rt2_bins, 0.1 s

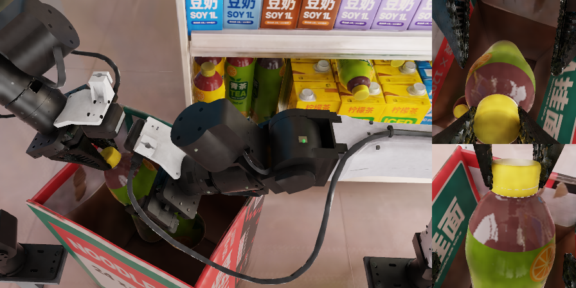R 25 102 435, 19 80 -57, 98 -21 3, 93. L 43 156 472, -8 -56 -83, -99 15 0, 30. Camera -267 -15 925, 60 2 -80, 4 -100 0

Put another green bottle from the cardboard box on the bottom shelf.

0 129 130 125 127 128 128 1 128 128 128 128 128 128 255
